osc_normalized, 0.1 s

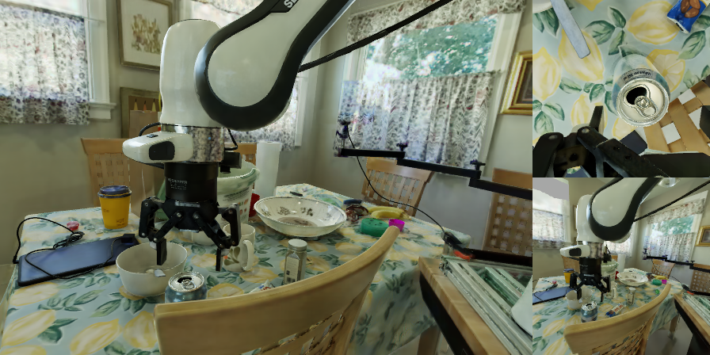R 592 76 148, 0 1 -100, -99 -11 0, 87. Camera 424 453 384, 15 -97 -21, -98 -17 7

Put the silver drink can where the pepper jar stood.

[0.000, 0.001, -0.002, 0.000, 0.000, 0.000, -1.00]
